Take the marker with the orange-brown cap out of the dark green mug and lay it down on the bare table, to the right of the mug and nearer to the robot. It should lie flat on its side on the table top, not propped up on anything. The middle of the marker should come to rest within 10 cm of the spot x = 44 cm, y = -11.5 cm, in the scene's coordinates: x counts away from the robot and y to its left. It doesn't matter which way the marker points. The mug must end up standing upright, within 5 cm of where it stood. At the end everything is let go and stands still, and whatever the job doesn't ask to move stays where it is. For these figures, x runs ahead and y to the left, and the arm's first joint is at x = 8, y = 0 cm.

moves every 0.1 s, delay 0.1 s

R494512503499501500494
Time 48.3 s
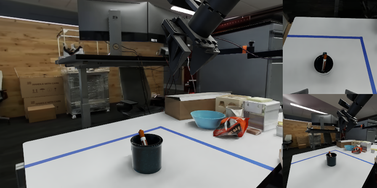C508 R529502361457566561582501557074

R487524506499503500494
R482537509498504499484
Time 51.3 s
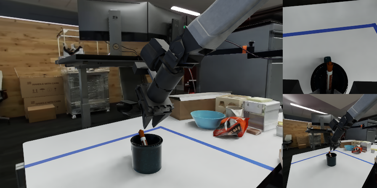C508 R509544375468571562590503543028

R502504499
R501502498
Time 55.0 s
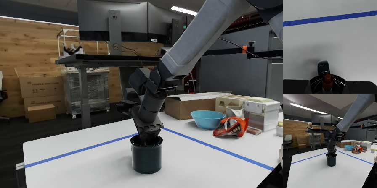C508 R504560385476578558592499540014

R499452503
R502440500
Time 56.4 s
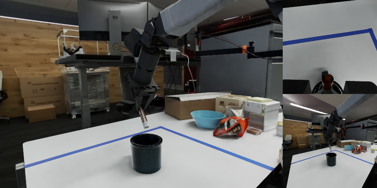C508 R502531389477578558592499539014

R500498499
R500504499
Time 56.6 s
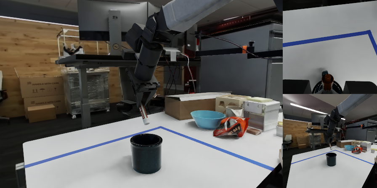C508 R503529389476577558592499539014

R500506500
R500506500
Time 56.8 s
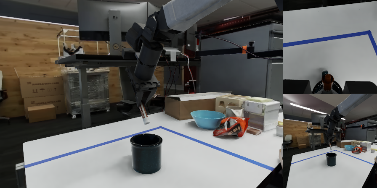C508 R503530388476578558592499540014

R500506500
R500506500
R500505500
R500505500
R500505500
R500505500
R500505500
R500505500
R500505500
R500504500
R500503500
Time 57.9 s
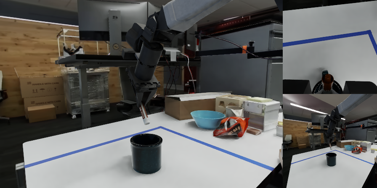C508 R503530388476578558592499540014

R500503501
R499503501
R510503500496500498490
R521503499492500496490
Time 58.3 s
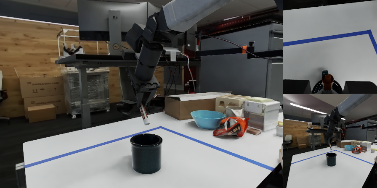C508 R503530388476578557592499540014

R535504497487500494490
R543504495484499492490
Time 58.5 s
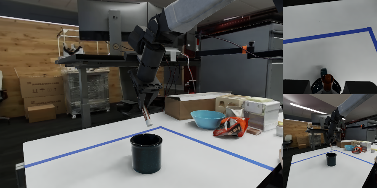C508 R508532388479582553592499539014

R537500494486499493490
R535503491485498493490
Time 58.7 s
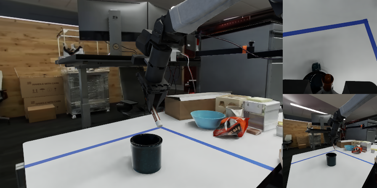C508 R516534389483587547593498537014

R534507489483497493490
R531507490484497494490
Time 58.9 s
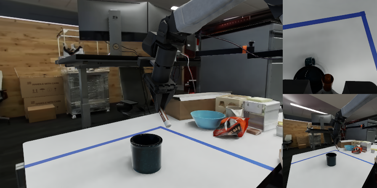C508 R521535388486590540593498538014

R534512491483497493490
R535514490483497493490
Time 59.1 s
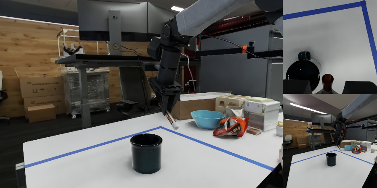C508 R527538387489594532593498538014

R529513491485497494490
R528517492484497494490
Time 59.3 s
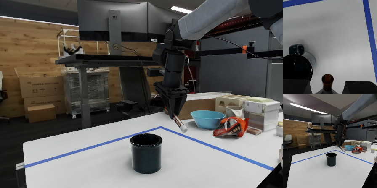C508 R533542386493597523592497538014

R526520493484497493490
R522519495485497494490
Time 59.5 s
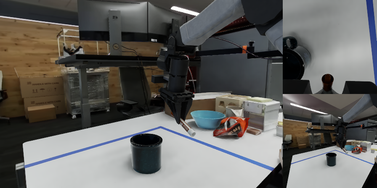C508 R538546385496599515592497539014

R521523494485498494490
R519525494484498494490
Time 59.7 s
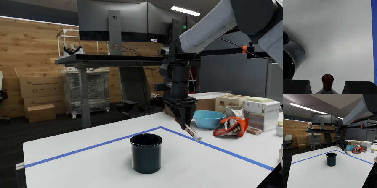C508 R542551384500600506592497539014

R516522496486498494490
R513526497488498495490
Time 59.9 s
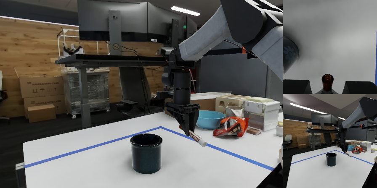C508 R545557384504600498592497540014

R511527497490499496490
R509525499492499496490
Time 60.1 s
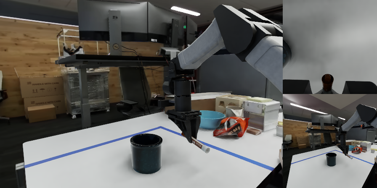C508 R547563383506599491592498540014

R506523502496499498490
R504518504
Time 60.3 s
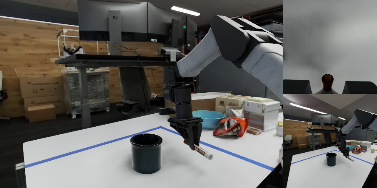C508 R548568382508599486591498540014

R502513506
R501513506
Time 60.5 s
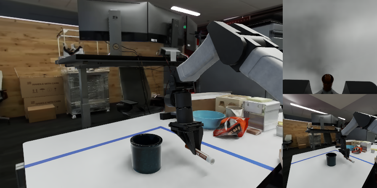C508 R549570381508599485591498541014

R500514506
R500514505
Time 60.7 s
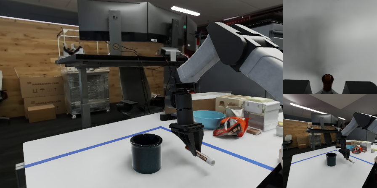C508 R549572381508599486591498541014

R500513505
R500512505
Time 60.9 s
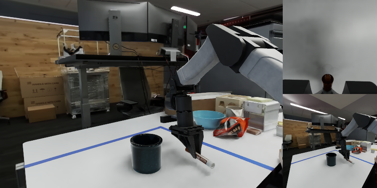C508 R549573381508599486591498541014

R500511506
R500511505
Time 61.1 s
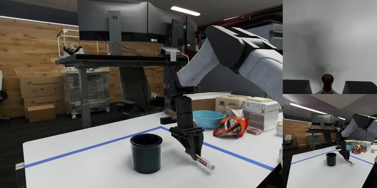C508 R549575382508599486591498541014

R500509505
R500506504
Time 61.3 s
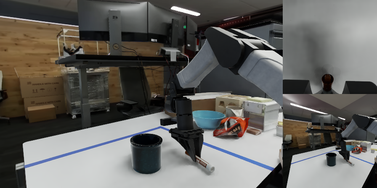C508 R549576382508599486591498541014

R500503504
R500502504
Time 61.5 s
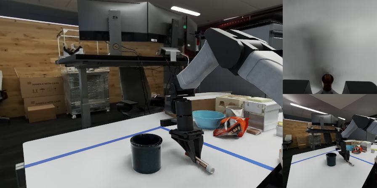C508 R549577382508599486591498541014

R500501504
R500501504
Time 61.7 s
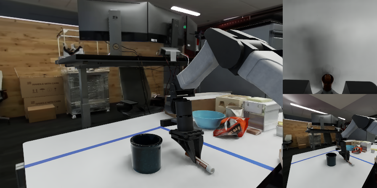C508 R549577382508599486591498541014

R500501504
R500501503
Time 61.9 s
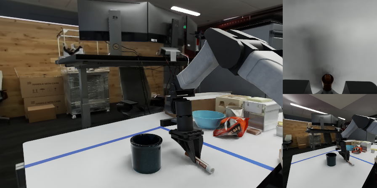C508 R549577382508599487591498541014

R500501502
hold
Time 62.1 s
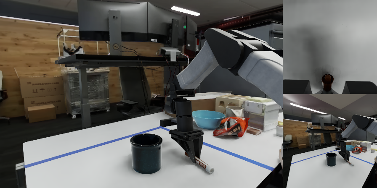C508 R549577382508599487591498541014

hold
R500500501500500500520
R500500501500500500520
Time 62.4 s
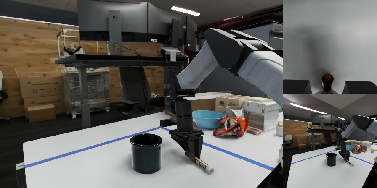C508 R549577382508599487591498541014

R500500501500500500519
R500499502
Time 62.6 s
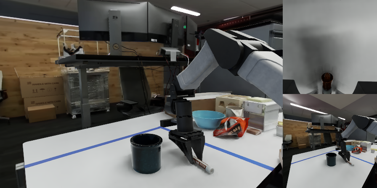C508 R549578382508599486591498541034

R499498502
R499498502
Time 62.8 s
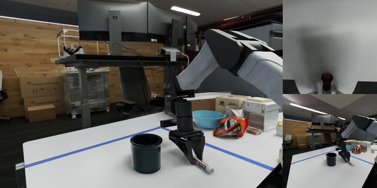C508 R549578382508599486591498541034

R499487502501500500514
R499477502500500500514
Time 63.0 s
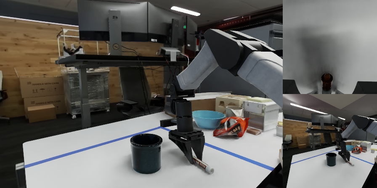C508 R549577383508599487591498541040

R499457502500500500521
R500439500500500500511
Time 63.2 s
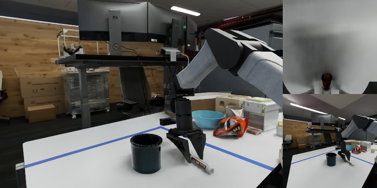C508 R548575384507599488591498541054

R501430497499500499519
R501423495499500499510
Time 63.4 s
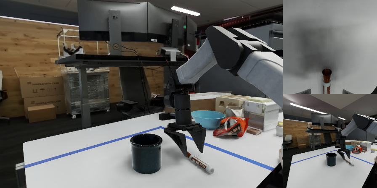C508 R548569386508599487591498541067

R502437493499500499507
R503453491
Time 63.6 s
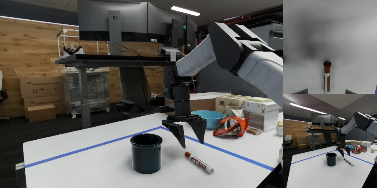C508 R547560387507599489591498541074

R505470487
R504478489
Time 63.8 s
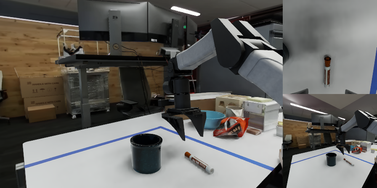C508 R548558386508599487591498541074

R502480493
R502481495
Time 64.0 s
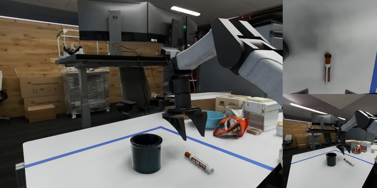C508 R548557385508599485591498541074

R501482497
R500484499503500501500
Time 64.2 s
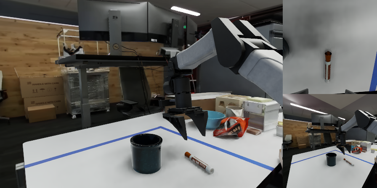C508 R548555384508599485591498541074

R500490499
R500498499
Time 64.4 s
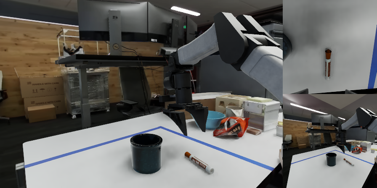C508 R548551385507599489591498541074

R501506497
R501508497
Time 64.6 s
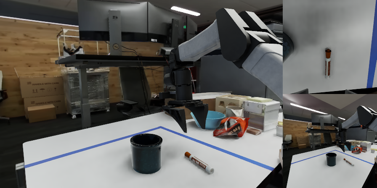C508 R548551385507599489591498541074

R501507497
R500505500
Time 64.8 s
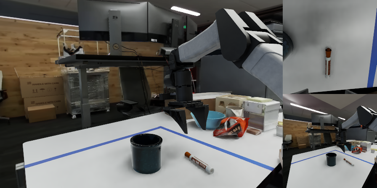C508 R548551384507599488591498541074

R500505500
R499504501
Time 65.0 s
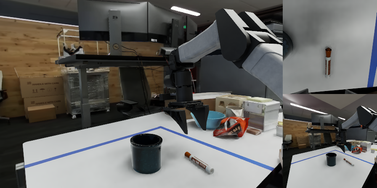C508 R548552384508599487591498541074

R499504501
R499504502
R499504502
R499504501
R499503501
R500503501
R500503501
R500503500
R500503500
R500502501
R500502501
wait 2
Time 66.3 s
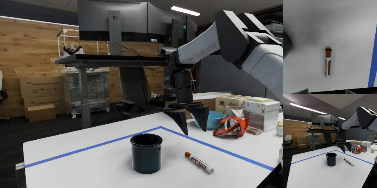C508 R548553384508599486591498541074

R499498501
R499498501
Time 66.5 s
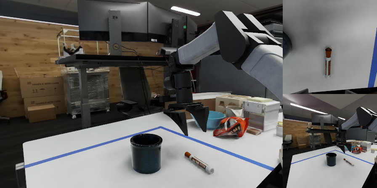C508 R548553384508599486591498541074

R500498501
R500498501
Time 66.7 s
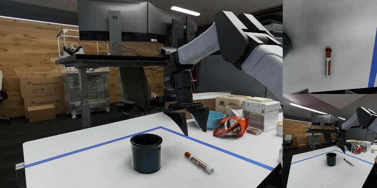C508 R548553384508599486591498541074

R500498501
R500498501
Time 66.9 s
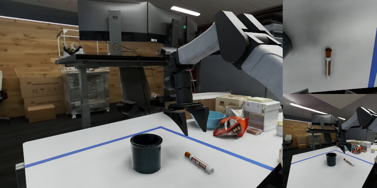C508 R548553384508599486591498541074

R500498501
hold
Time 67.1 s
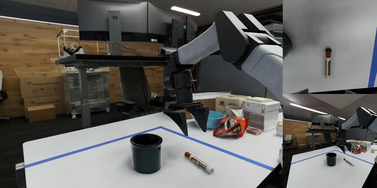C508 R548553384508599486591498541074

R500498501
hold
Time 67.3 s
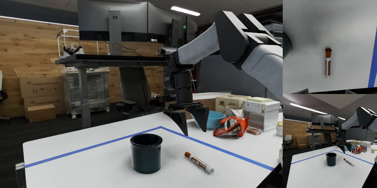C508 R548553384508599486591498541074

hold
hold
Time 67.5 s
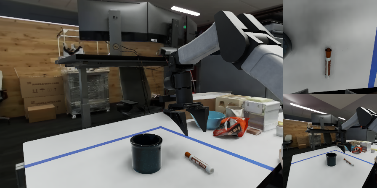C508 R548553384508599486591498541074

done
